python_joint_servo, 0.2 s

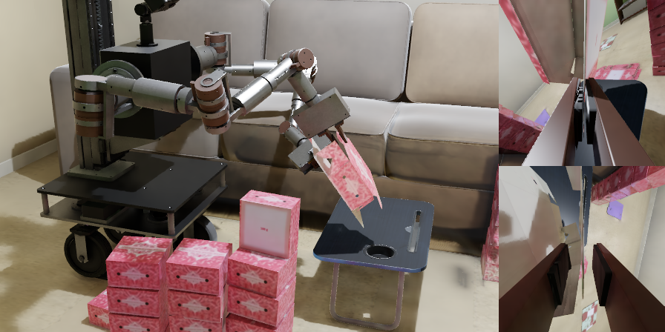R joints -4 74 30 -70 57 83 -41, 626 -79 615, 51 27 -81, 83 9 55, 22. L joints 1 61 47 -101 38 53 -105, 564 78 467, 72 -65 -22, -64 -51 -58, 3. Camera 944 -1739 1142, -32 88 -34, 94 34 0
right.servo_j([-0.077, 1.290, 0.518, -1.225, 0.991, 1.456, -0.711])
right.gripper.move(0.022)
left.servo_j([0.016, 1.068, 0.826, -1.760, 0.663, 0.925, -1.839])
left.gripper.move(0.003)

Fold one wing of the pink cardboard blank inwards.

right.servo_j([-0.054, 1.272, 0.523, -1.270, 1.012, 1.500, -0.689])
left.gripper.move(0.000)
